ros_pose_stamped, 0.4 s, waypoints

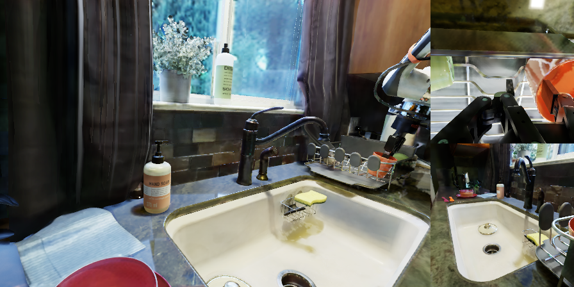R 412 -414 121, 21 11 -97, -8 99 9, 37. Camera 113 609 291, 82 -54 -20, -54 -84 7
pose: {position: {x: 0.4124, y: -0.4144, z: 0.1209}, orientation: {x: -0.032, y: 0.993, z: 0.051, w: 0.105}}
gripper: {position: 0.0375}

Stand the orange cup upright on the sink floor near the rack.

pose: {position: {x: 0.4126, y: -0.4085, z: 0.1187}, orientation: {x: -0.033, y: 0.992, z: 0.050, w: 0.109}}
gripper: {position: 0.0001}
